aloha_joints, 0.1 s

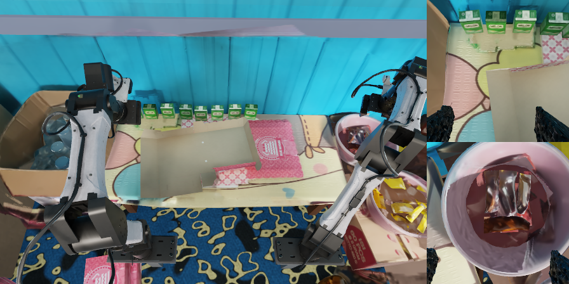R joints -33 131 135 -77 0 -14, 423 -532 171, 24 -15 -96, -34 -94 7, 87. L joints 10 78 82 -59 6 8, 338 306 264, 57 0 -82, 0 -100 0, 64. Camera -147 49 854, 55 -1 -83, 1 -100 1
[0.181, 1.354, 1.427, -1.038, 0.101, 0.142, 0.68, -0.575, 2.283, 2.352, -1.347, 0.006, -0.242, 0.92]

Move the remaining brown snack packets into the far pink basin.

[0.181, 1.354, 1.427, -1.038, 0.101, 0.142, 0.68, -0.542, 2.150, 2.317, -1.490, 0.006, -0.207, 0.93]
